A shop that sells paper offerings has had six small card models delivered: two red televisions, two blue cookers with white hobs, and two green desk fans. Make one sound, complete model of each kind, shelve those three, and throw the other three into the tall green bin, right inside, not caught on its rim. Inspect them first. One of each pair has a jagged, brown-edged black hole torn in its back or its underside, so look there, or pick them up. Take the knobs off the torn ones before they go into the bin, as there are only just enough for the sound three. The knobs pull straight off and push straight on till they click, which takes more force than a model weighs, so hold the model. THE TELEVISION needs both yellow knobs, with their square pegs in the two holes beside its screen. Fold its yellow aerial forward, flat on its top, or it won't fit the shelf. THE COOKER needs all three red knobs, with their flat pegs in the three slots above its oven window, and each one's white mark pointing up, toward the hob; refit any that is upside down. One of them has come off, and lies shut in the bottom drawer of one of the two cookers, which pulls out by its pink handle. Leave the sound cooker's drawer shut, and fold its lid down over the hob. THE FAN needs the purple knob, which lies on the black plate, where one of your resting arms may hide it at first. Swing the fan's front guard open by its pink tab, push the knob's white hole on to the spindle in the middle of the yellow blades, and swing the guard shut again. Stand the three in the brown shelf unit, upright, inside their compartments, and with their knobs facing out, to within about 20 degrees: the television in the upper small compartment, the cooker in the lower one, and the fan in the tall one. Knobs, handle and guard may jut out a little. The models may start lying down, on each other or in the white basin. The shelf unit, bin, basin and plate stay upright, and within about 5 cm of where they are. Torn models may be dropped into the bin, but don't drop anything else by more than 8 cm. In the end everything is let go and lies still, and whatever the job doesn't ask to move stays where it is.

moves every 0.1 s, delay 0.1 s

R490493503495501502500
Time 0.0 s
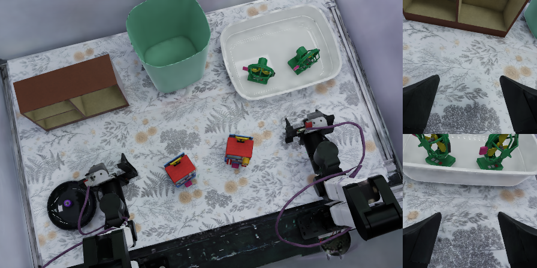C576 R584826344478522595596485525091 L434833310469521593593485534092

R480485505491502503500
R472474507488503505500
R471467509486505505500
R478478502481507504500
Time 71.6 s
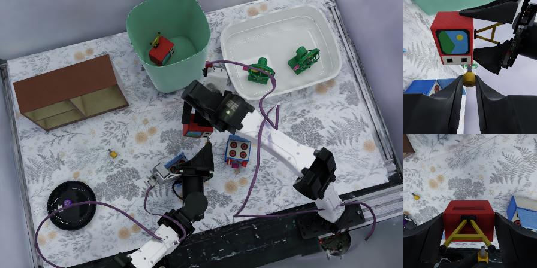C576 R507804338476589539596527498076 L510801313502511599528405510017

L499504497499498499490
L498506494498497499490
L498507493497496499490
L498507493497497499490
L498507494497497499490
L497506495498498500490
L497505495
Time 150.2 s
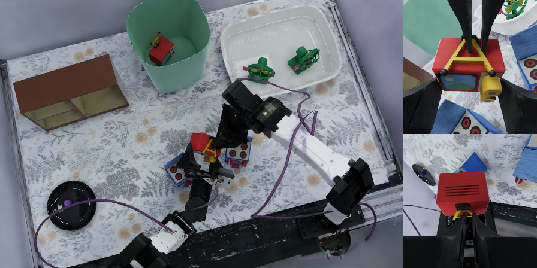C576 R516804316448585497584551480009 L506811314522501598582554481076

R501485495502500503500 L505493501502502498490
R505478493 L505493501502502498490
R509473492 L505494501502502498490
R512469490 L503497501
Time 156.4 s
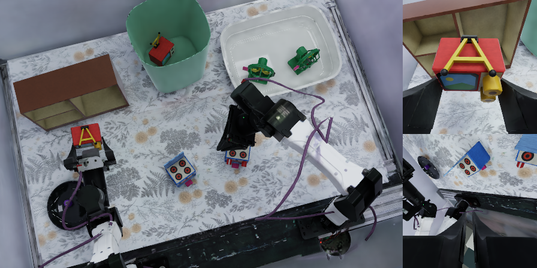C576 R520793313445584499582553481008 L423808320478504597597515521076

L471499501502497495490
L474499501501498495490
L477500500501498496490
L474500499501497496490
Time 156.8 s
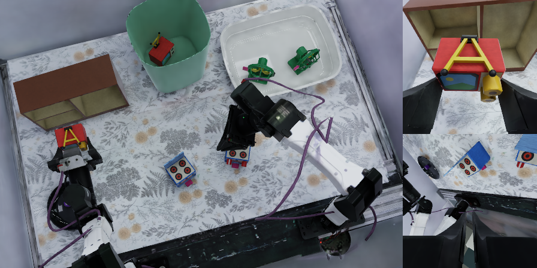C576 R520793313445584499582553481008 L413810320473506596596509526076

L474502498500496496490
L479501499500498497490
L483499500501499497490
L485499499
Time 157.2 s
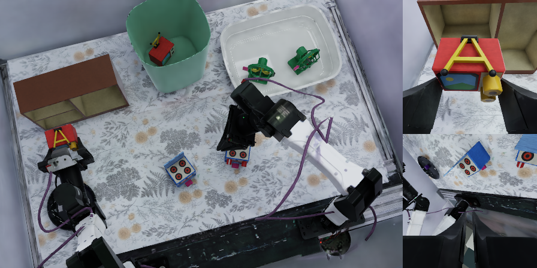C576 R520793313445584499582553481008 L406811320469507595595505530076

L489500502
L492499505
L493497508
L493497509
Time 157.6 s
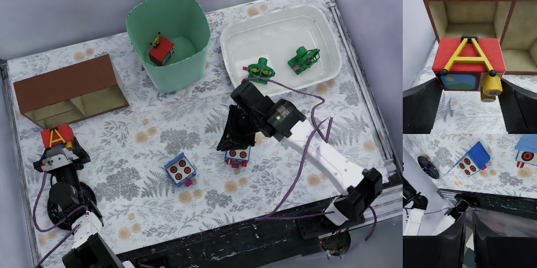C576 R520793313445584499582553481008 L403813321469508595595503531076

L495496507
L496495504
L497494502
L498493502
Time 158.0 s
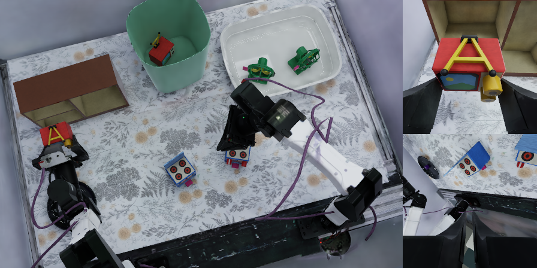C576 R520793313445584499582553481008 L403813322469509595595503531076

L498493502
L498493501
L498494501
L499496500
L499497500
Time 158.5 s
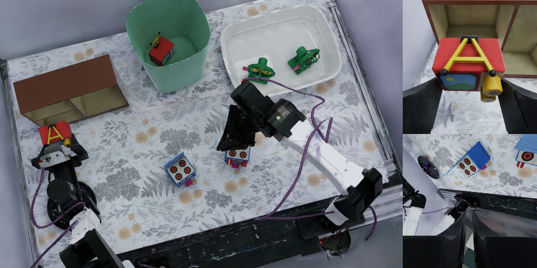C576 R520793313445584499582553481008 L402812323469508595595503531076

L499498499
L499498499
L499499499
L498499499
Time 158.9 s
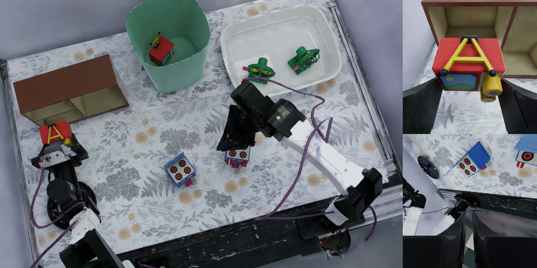C576 R520793313445584499582553481008 L403812323470507595595503530076

L498499499
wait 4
L499499505
L497500511
L496501514500501499490
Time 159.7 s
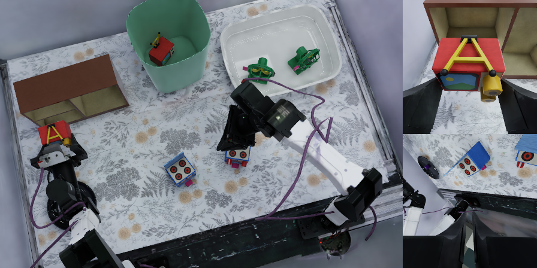C576 R520793313445584499582553481008 L402811323469506595595503530076

L497506515
L499512513498501497490
L502513509497501497490
L503512509498502497490
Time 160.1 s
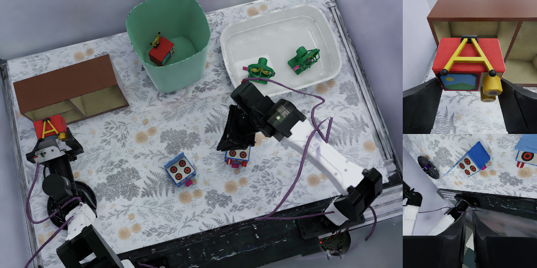C576 R520793313445584499582553481008 L399809327469505595595503530076

L503511509498502497490
L503511511498502497490
L504511512498503497490
L505511509497502498490
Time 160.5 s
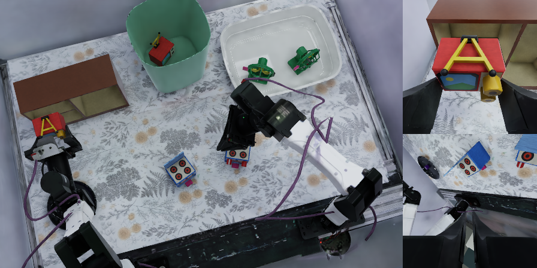C576 R520793313445584499582553481008 L398809329470504595595502530076

L505512506497502498490
L507512504497502498490
L506513503497502498490
L507513503497502498490
L506513503497502498490
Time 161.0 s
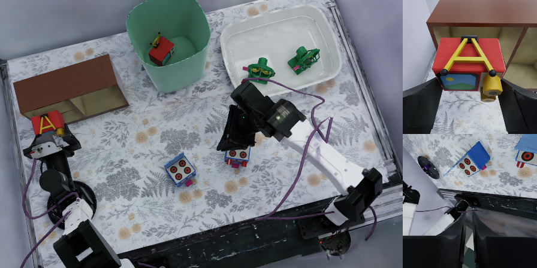C576 R520793313445584499582553481008 L398809330470504595595502530076

L506511503497501498490
L505508502
L503505500
L500504499
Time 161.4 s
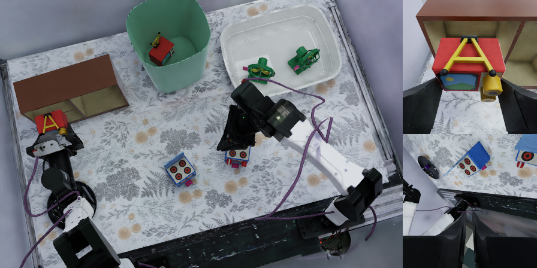C576 R520793313445584499582553481008 L400811331472506596596502528076

L499504498
L499504498
L499503499
L499502499
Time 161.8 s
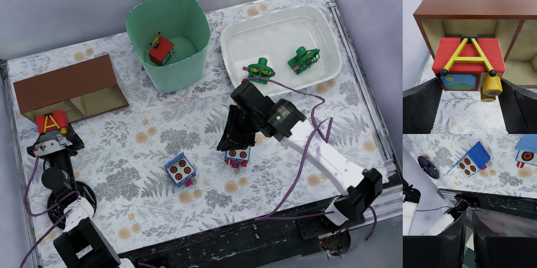C576 R520793313445584499582553481008 L400812331472507596596501528076

hold
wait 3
L499500502
L498500505
L497500508
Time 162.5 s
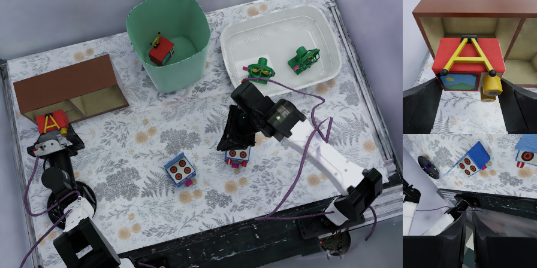C576 R520793313445584499582553481008 L400813331472508596596501528076

L496499510
L496497510501499501490
L496495511
L495494511
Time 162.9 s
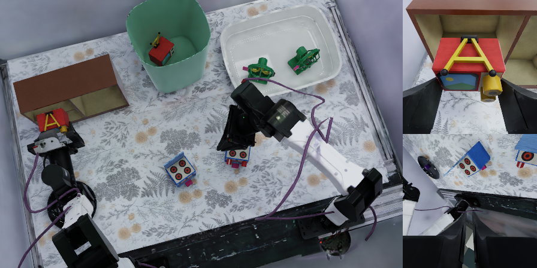C576 R520793313445584499582553481008 L400814333472509596596501528076

L494494512
L494494512
L495495510
L495496510
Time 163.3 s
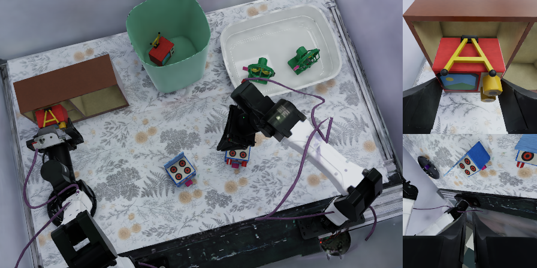C576 R520793313445584499582553481008 L399814336472508596596501528076

L495495510
L495495511
L495495512
L496495511
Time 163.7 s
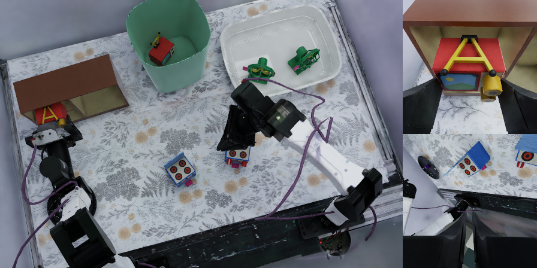C576 R520793313445584499582553481008 L398814339472508596596501528076

L496496511
L495496511
L495495511
L495495512
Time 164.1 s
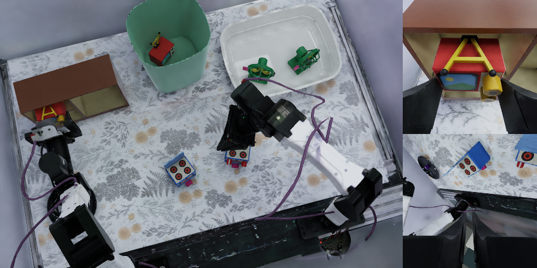C576 R520793313445584499582553481008 L397814341472508596596501528076

L495495510
L495495511
L495496511
L495496511
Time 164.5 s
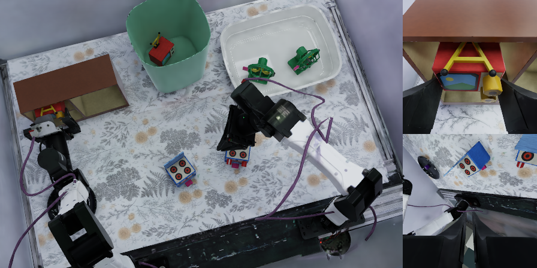C576 R520793313445584499582553481008 L396813344472508596596501528076

L496496512
L496495511
L496496511
L495497510
